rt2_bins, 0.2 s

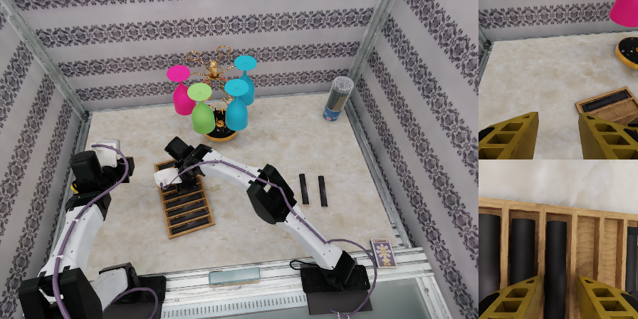R 343 185 34, 9 47 -88, 93 27 24, 29. L 356 335 188, 86 -5 -52, -6 -100 0, 34. Camera -127 -14 933, 53 -2 -85, -5 -100 0

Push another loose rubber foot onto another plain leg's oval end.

0 127 128 127 128 128 128 160 128 128 128 128 128 128 158
